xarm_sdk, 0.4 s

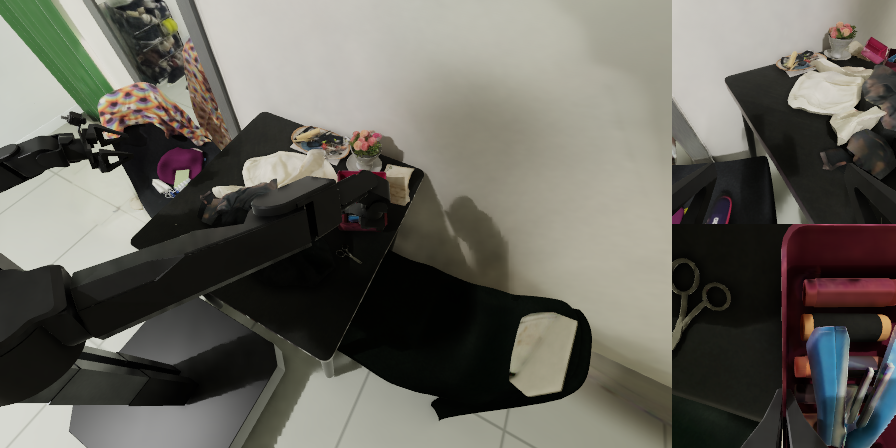R 575 -434 52, 1 9 -100, 89 45 5, 2. L 392 265 207, 81 -49 -33, -52 -85 1, 92. Camera 129 -572 805, 46 25 -85, 48 -88 0
right.set_servo_cartesian([575.1, -434.5, 51.9, 177.0, -4.3, 117.0])
right.set_gripper_position(18)
left.set_servo_cartesian([392.4, 265.5, 207.1, 177.9, -70.8, -29.3])
left.set_gripper_position(779)

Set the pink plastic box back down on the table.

right.set_servo_cartesian([570.6, -428.7, 39.6, 178.1, -4.3, 117.7])
right.set_gripper_position(0)
left.set_servo_cartesian([393.5, 281.8, 208.2, 179.5, -70.0, -29.4])
left.set_gripper_position(792)
